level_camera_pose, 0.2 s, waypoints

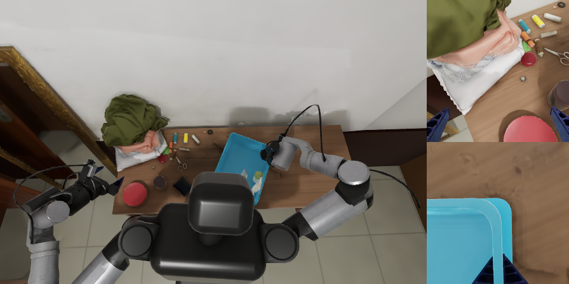R 287 1094 419, 4 94 33, 92 10 -38, 6. L -411 932 298, 35 59 73, 91 -1 -42, 103. Camera 1136, 1 90 43, 100 -1 0
R572773355504594533592510462006 L397733325535559573591499458103

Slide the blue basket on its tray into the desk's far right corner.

R577773355504594533592509462000
